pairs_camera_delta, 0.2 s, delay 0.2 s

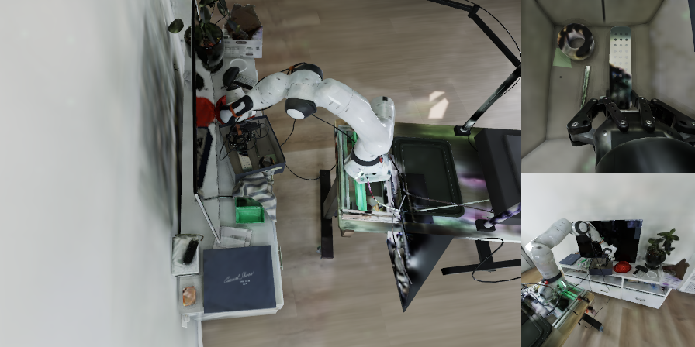R -107 -141 1806, 7 79 61, -95 24 -20, 50. Camera 1783, 1 -46 -89

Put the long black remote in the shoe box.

position x=+0 y=+1 z=-1 rotation rx=-0.2 ry=+0.0 rz=-0.2 grip=+16
